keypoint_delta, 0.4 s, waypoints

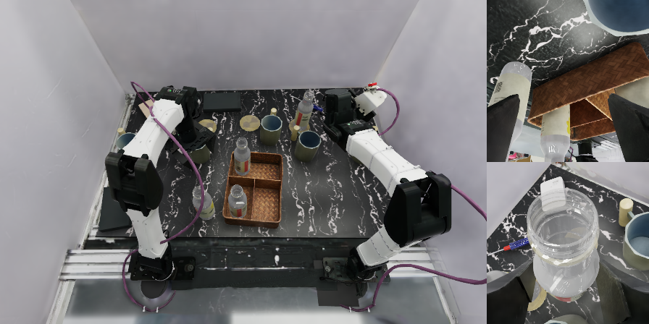R 353 632 558, 65 31 69, 64 27 -72, 59. L -152 709 432, 0 100 -2, 65 2 76, 90. Camera 853, -1 86 50, 100 1 0

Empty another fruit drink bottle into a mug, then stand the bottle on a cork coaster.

R514521521547533445482516496 L500500500503500504497500497
